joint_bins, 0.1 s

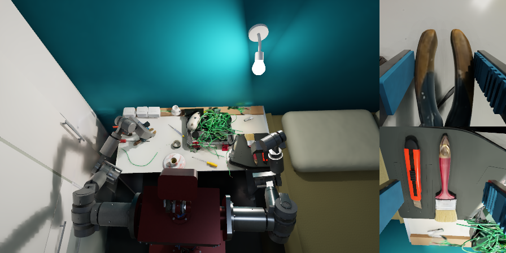R joints 146 -82 75 100 28 -141 22, 378 -392 168, 17 2 -98, -11 99 0, 73. L joints -125 -82 121 -81 -33 84 13, 536 246 60, 26 -33 -91, -71 -71 6, 53. Camera -116 -49 1344, 48 3 -88, 4 -100 -2

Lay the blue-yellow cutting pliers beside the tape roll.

128 128 128 128 128 128 128 254 133 118 132 122 148 132 97 40
